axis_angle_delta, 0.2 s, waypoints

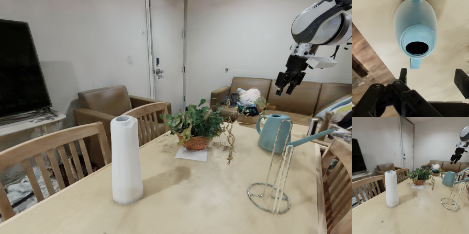R 671 -355 282, 20 -4 -98, 21 98 1, 65. Camera 353 495 458, 75 -56 -35, -60 -80 0

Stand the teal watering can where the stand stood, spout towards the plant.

position: 0.5 -1.1 -1.3; rotation: 0.04 0.58 -0.81 3.1; gripper: 6.5
